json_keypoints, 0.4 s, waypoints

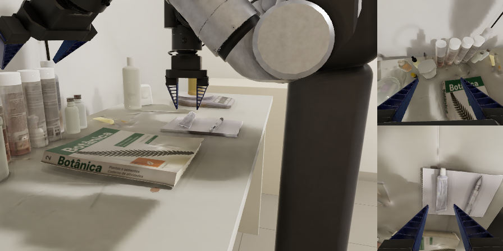R 288 -207 63, 0 0 -100, -99 -14 0, 60. L 430 222 217, 79 -12 -61, -13 -99 3, 103. Camera 15 656 244, 29 -92 -26, -95 -30 0
{"right": {"points": [288.1, -206.9, 182.5, 328.1, -200.9, 62.6, 248.7, -212.2, 62.4]}, "left": {"points": [336.0, 237.1, 289.5, 422.0, 161.0, 218.6, 438.4, 283.2, 214.8]}}

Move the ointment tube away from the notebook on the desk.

{"right": {"points": [288.2, -224.3, 148.0, 327.0, -220.9, 27.7, 247.7, -227.9, 28.3]}}
